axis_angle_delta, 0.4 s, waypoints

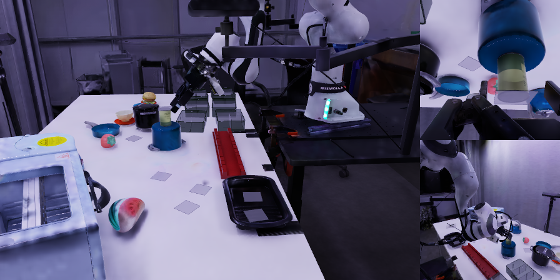R 579 58 147, 62 6 -78, -10 100 0, 70. Camera 500 1313 534, -4 -92 -38, -100 5 0

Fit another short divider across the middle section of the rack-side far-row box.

position: 0.0 0.0 0.0; gripper: 3.5
